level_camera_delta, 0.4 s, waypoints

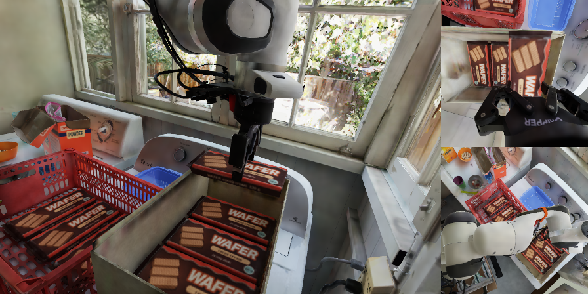R 71 221 408, -1 100 0, 39 1 92, 76. Camera 482, 4 38 92, 99 -11 0

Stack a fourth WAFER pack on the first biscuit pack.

R503558506500500500461
